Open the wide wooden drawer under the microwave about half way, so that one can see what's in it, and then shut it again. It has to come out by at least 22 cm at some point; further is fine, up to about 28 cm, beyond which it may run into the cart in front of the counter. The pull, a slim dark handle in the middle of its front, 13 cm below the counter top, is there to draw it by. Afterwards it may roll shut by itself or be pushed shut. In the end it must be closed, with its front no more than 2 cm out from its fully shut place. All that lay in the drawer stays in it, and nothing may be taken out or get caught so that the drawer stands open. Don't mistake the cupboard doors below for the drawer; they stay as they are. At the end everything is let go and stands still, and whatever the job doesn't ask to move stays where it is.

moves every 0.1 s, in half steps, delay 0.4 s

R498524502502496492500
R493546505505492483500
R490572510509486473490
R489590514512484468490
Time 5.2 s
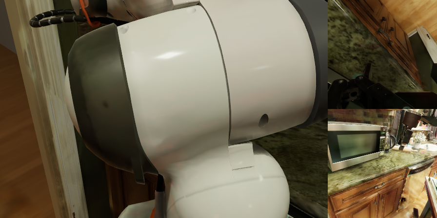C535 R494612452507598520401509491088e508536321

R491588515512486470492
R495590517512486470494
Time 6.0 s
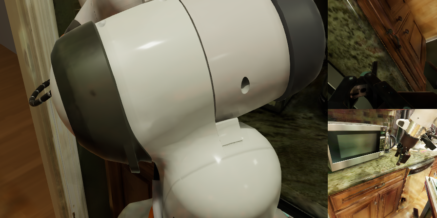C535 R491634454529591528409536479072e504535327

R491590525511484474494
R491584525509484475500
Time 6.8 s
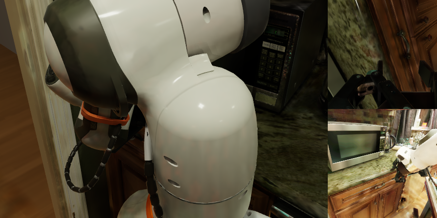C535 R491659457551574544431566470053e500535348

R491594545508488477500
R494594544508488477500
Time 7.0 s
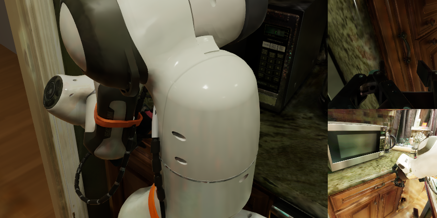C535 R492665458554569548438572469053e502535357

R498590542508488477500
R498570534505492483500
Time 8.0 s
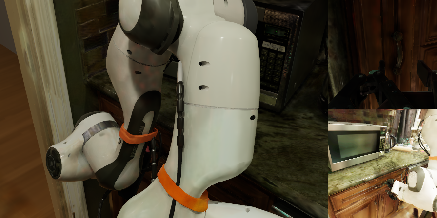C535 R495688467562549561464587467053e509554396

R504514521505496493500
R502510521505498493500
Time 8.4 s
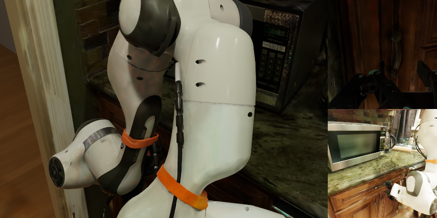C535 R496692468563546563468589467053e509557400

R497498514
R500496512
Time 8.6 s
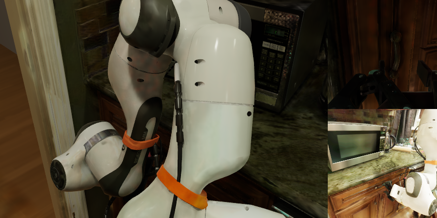C535 R496693469563545563469589467053e509558401

R500496512
R500498510
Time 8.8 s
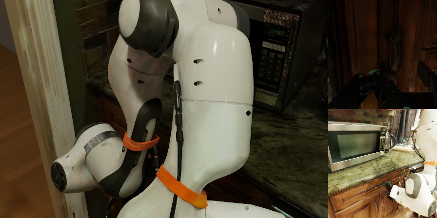C535 R496693469563544563470590467053e508559402

R499500506
hold
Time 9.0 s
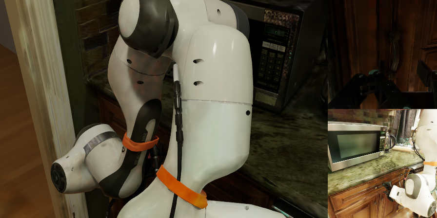C535 R496693470564544564470590468053e508560402

hold
hold
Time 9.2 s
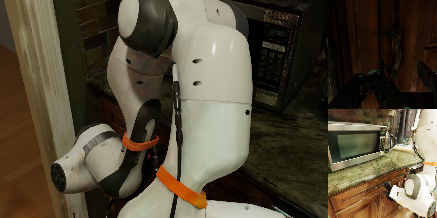C535 R496693471564543564470590469053e508560402

hold
hold
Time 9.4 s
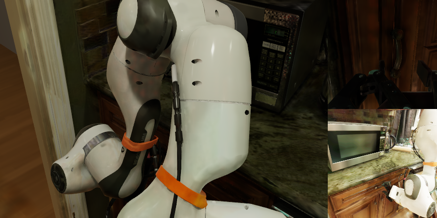C535 R496693471564542564471591470053e508560402

R514510513498500500487
R530520524498500500487
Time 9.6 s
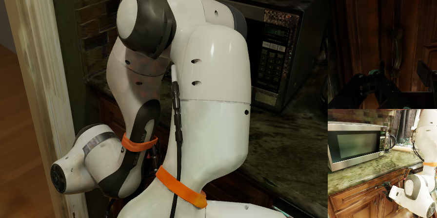C535 R496693471564542564470591470053e508560403

R538526534498500500480
R540532536498500502490
R527530528497500504485
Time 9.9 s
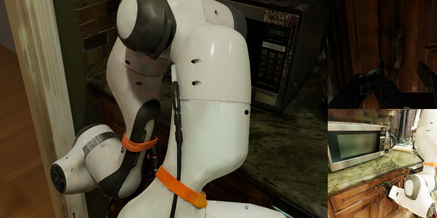C535 R496693471564542565471591470050e508560403

R515526519495500505494
R506520509495500505471
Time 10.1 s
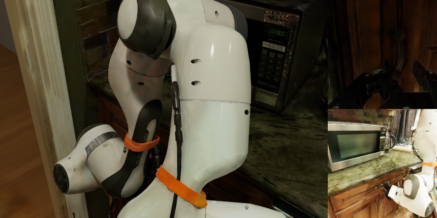C535 R499694474564541565472591471039e508561404

R501514506495500505476
R495508495495500505479
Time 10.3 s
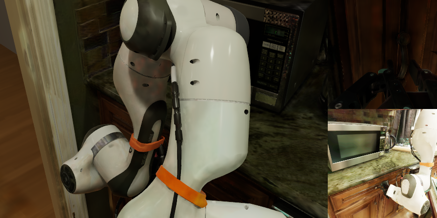C535 R502695476565539565473592471029e509563405

R494496491497500504488
R473496470497500504488
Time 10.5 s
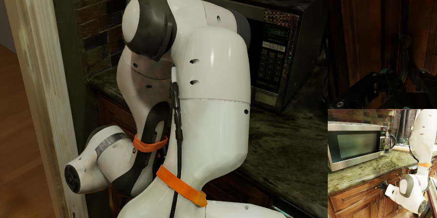C535 R503696477565540565473592471021e510564406

R451496448497500504488
R432496428
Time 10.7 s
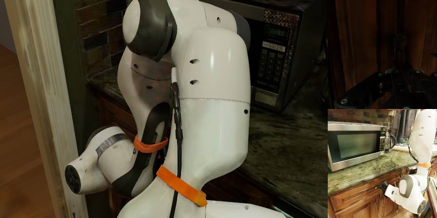C535 R503698477565540565472591471012e510564406

R415496410
R405496400
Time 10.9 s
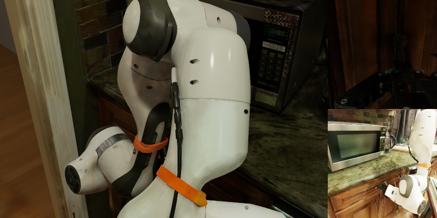C535 R503698477565540565472591471012e509564406

R405496400
R424496420
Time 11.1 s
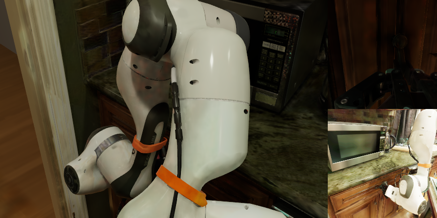C535 R501698475565541564472591471012e508564406

R429496425
R432496430
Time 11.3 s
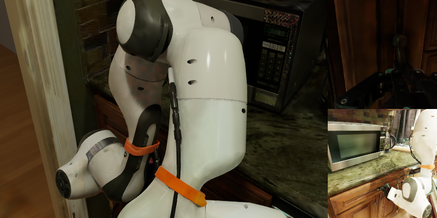C535 R495698469565541564472591471012e505564406

R429496425
R437496435
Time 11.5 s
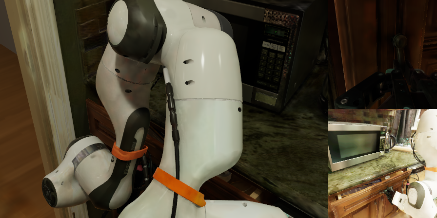C535 R489698463565541564471591471012e501564405

R432496430
R429496425
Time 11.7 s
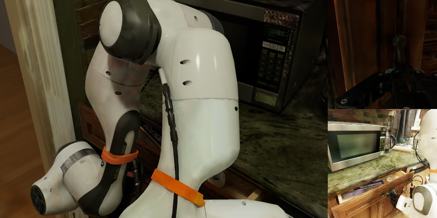C535 R485698458564541564471591471012e499564405

R425496423
R434496432
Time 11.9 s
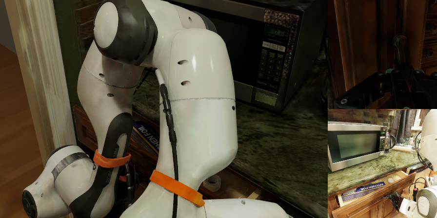C535 R481698454564541565471591471012e496565404

R439496437
R445496445
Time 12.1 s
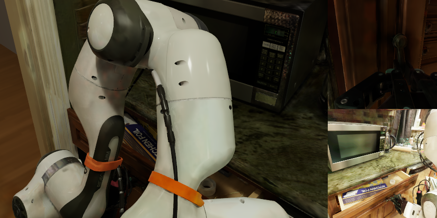C535 R477698450564541565471591471012e493565404

R454496453
R459496460
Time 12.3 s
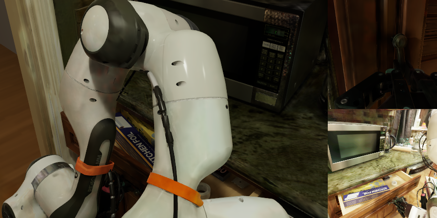C535 R473698445564541565471591471012e490566403

R464496465
R468496467
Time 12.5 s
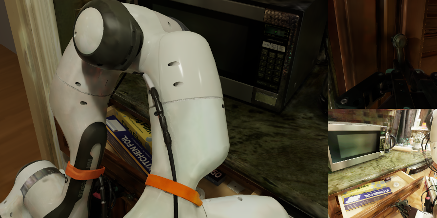C535 R469698442563541565471591470012e488567403

R469496470
R471496472
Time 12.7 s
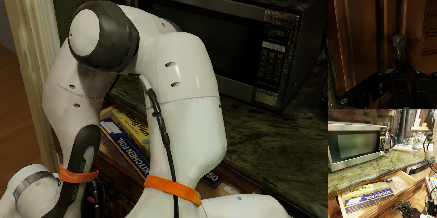C535 R467698439563541565471591471012e486567402

R471496472
R471496472
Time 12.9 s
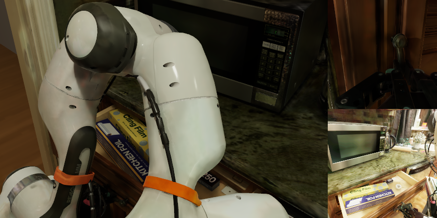C535 R465698438563541565471591471012e485568402

R472496474
R476496477
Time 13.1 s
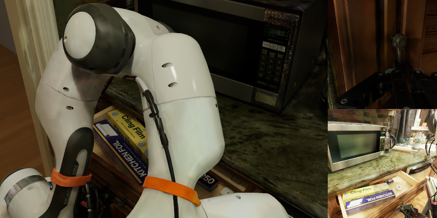C535 R464698437564541565471591471012e484568402

R479496480
R483496484
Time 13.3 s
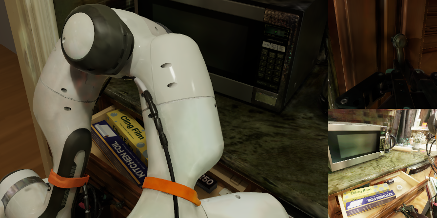C535 R463698436564541565471591471012e483568402

R485496485
R484496487
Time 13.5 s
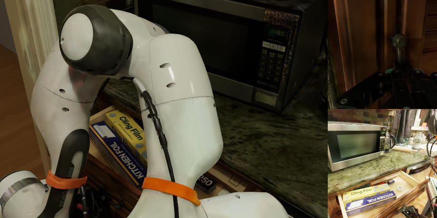C535 R463698435564541565472591471012e483569402

R488496490
R493496495
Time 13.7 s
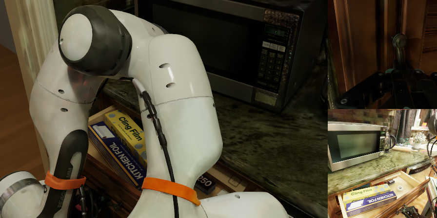C535 R462698435564541565471591471012e482569402

R498496500
R503496505
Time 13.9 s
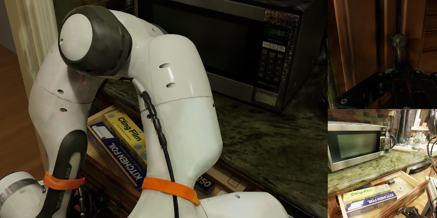C535 R461698434564542565471591470012e482569402

R505496507
R505496507
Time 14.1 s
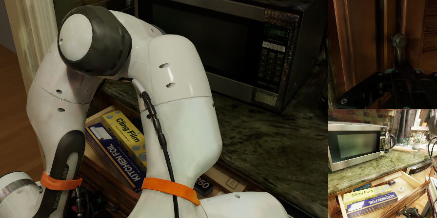C535 R460698432564542564470591470012e482569402

R505496507
R505496507
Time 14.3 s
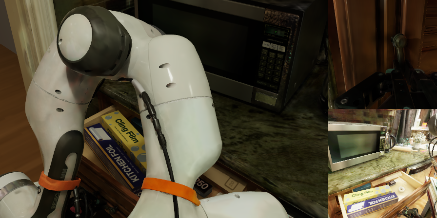C535 R460698432564543564470590469012e482569402

R505496507
R505496507
R505496507
R503494507500498498520
R501494504500498498520
R494490497500498500540
R487490483500498502535
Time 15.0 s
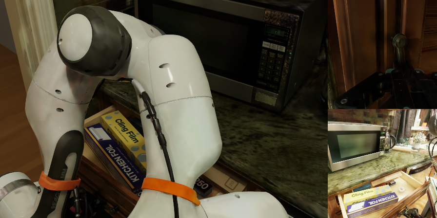C535 R460698432564543564470590469012e482569402

R483490472500500502540
R484490466500500502540
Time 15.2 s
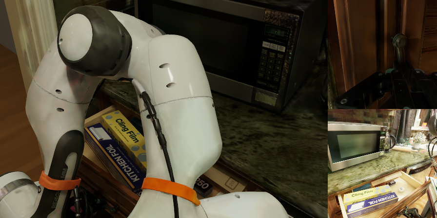C535 R460697433564542564472591469021e482569402

R484490466500500502532
R488492469502500502523
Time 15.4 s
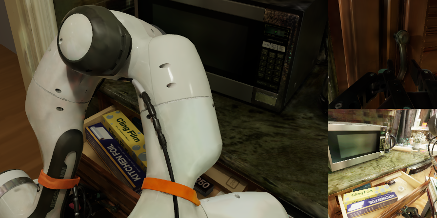C535 R459696434564542564472591469039e482569401

R491492472502502502513
R493494472
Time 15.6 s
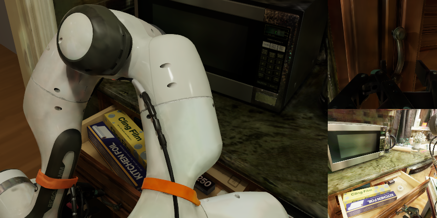C535 R458695432564542564472591469058e481568401

R493496474
R493496474
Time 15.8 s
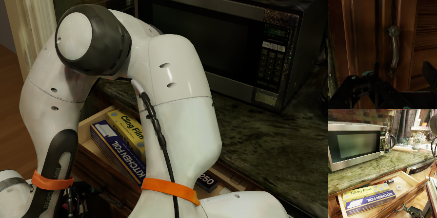C535 R456694431564542565472591469076e481568400

R496498479
R501500482
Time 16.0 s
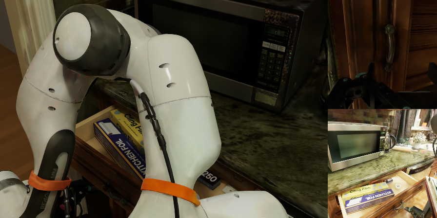C535 R455693430564542565472591469080e480568400

R503502484
R505502485
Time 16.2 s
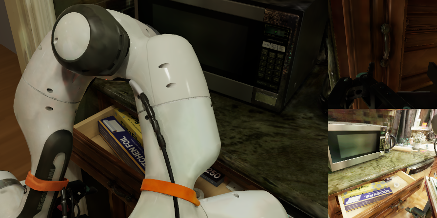C535 R454693429564542565472591469080e479568399

R505504485
R505504487
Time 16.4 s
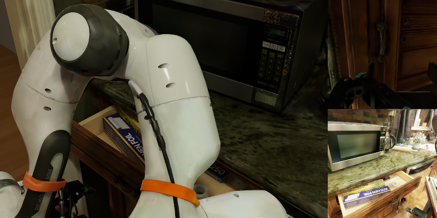C535 R453692428564542565472591469080e479567399

R504502489
R504502491
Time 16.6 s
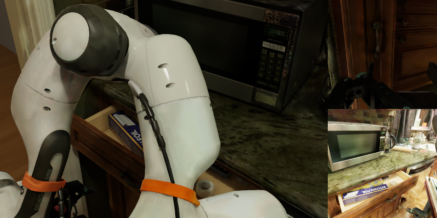C535 R453692428564542565472591469080e479567399

R505502495
R507502497
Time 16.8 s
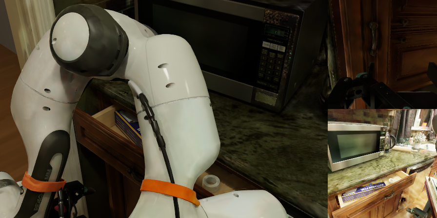C535 R454693428564542564472591469080e479567399

R506502499
R506502499
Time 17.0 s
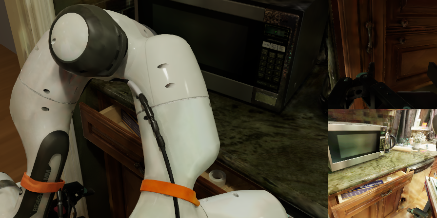C535 R453693427564542564471591469080e479567399

hold
hold
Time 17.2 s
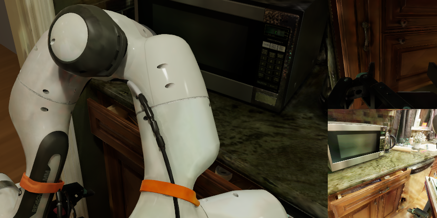C535 R453693426564542564471591470080e478567399

hold
R498504502
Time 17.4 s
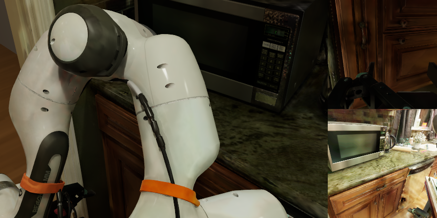C535 R454693426564542564471591470080e478567398

R496504501
R498502502
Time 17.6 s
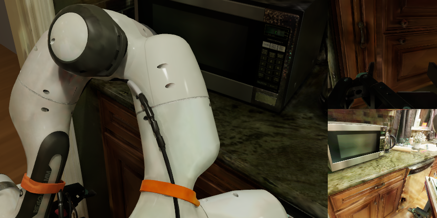C535 R454692426564542564471591470080e479567398

R498502502
hold
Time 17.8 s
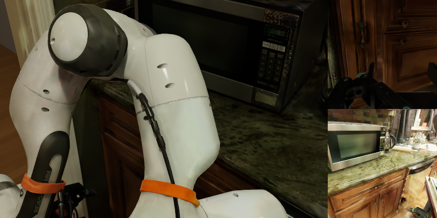C535 R455692426564542564471591470080e479567398

hold
hold
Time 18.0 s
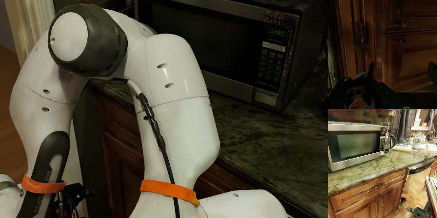C535 R454693426564542564471591470080e479567398

hold
hold
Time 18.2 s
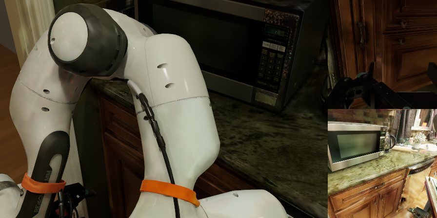C535 R454693426564542564470591470080e479567398

hold
hold
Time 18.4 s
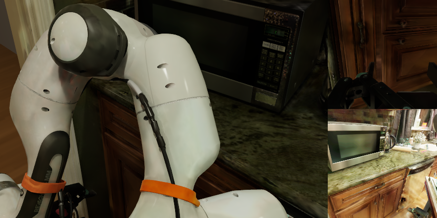C535 R454693426564542564470591470080e479567398

hold
hold
